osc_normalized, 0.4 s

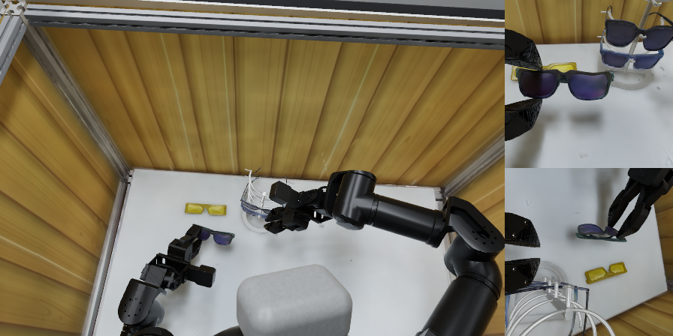R 410 3 161, 7 55 -84, 98 -21 -5, 14. L 392 214 85, 66 -31 -69, -69 12 -71, 38. Camera 41 60 1270, 45 -1 -89, 2 -100 1

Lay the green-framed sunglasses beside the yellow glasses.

[0.070, -0.107, -0.017, -0.038, -0.136, 0.045, 0.68, 0.098, 0.073, -0.075, 0.022, 0.124, 0.083, 0.41]
